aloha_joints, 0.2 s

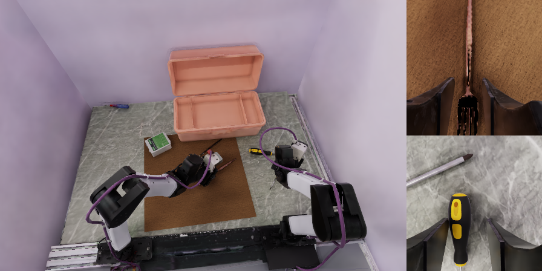R joints 0 78 23 5 28 27, 281 -373 29, 56 -48 -67, -63 -78 3, 45. L joints -49 107 46 26 8 5, 277 -45 36, 43 -71 -56, -85 -53 1, 33. Camera -117 5 946, 55 -3 -84, -8 -100 -2
[-0.851, 1.860, 0.796, 0.453, 0.136, 0.088, 0.38, -0.008, 1.367, 0.407, 0.087, 0.497, 0.473, 0.53]

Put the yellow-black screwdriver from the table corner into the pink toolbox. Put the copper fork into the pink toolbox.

[-0.853, 1.910, 0.803, 0.531, 0.134, 0.088, 0.38, -0.021, 1.408, 0.409, 0.154, 0.450, 0.446, 0.52]
